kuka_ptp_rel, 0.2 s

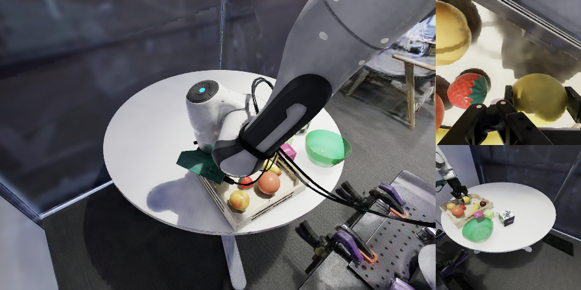R joints 33 38 -10 -112 -14 148 107, 563 204 48, 6 -22 -97, 93 37 -2, 60. Camera 217 496 613, 55 -44 -70, -61 -79 2

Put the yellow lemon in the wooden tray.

PTP_REL {A1 -0.01, A2 0.47, A3 -0.05, A4 -0.18, A5 -0.08, A6 0.69, A7 0.23}
GRIP(19.6)
